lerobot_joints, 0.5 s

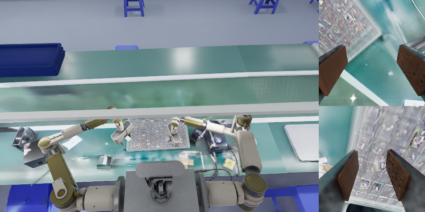R joints -21 76 -78 71 82 -43, 422 -110 51, -1 -1 -100, 95 32 -1, 35. L joints 9 54 -98 99 -86 -113, 410 229 151, 0 0 -100, -77 64 0, 66. Camera -106 8 1372, 54 -2 -84, -4 -100 0
{"right_j1.pos": -21.1, "right_j2.pos": 76.3, "right_j3.pos": -78.1, "right_j4.pos": 70.8, "right_j5.pos": 81.6, "right_j6.pos": -43.1, "right_grip.pos": 42, "left_j1.pos": 9.4, "left_j2.pos": 53.9, "left_j3.pos": -98.0, "left_j4.pos": 98.5, "left_j5.pos": -85.7, "left_j6.pos": -112.6, "left_grip.pos": 78}

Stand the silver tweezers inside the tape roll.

{"right_j1.pos": -25.2, "right_j2.pos": 83.5, "right_j3.pos": -87.6, "right_j4.pos": 65.8, "right_j5.pos": 87.8, "right_j6.pos": -18.9, "right_grip.pos": 43, "left_j1.pos": 9.4, "left_j2.pos": 53.9, "left_j3.pos": -98.0, "left_j4.pos": 98.5, "left_j5.pos": -85.7, "left_j6.pos": -112.6, "left_grip.pos": 79}
